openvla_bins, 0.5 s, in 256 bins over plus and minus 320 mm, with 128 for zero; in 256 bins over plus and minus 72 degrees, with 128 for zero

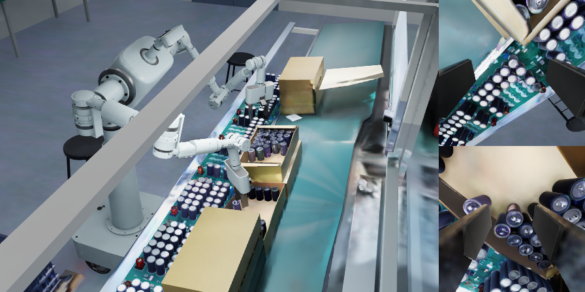R 96 234 1773, 16 85 50, 38 42 -82, 52. L 207 -166 2217, 0 82 57, -90 25 -36, 88. Camera 1339, 0 -83 -56

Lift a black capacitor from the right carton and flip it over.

131 136 130 128 127 127 130 128 128 128 128 128 128 254
